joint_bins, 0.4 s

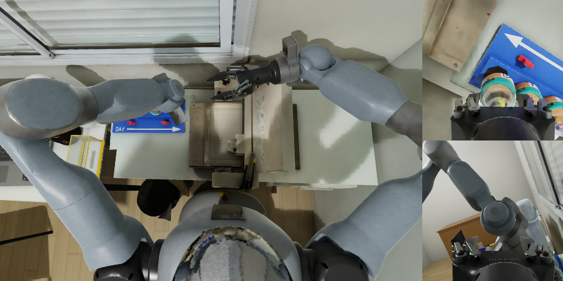R joints -140 -46 93 86 105 -1 -65, 443 41 361, -24 97 -6, 90 20 -38, 73. L joints 113 70 -53 -105 -13 8 38, 505 221 92, 29 18 -94, -51 86 1, 64. Camera 145 9 1002, 22 5 -97, 1 -100 -5

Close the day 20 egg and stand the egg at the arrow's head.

128 128 128 128 128 128 128 184 132 129 128 130 127 129 127 55
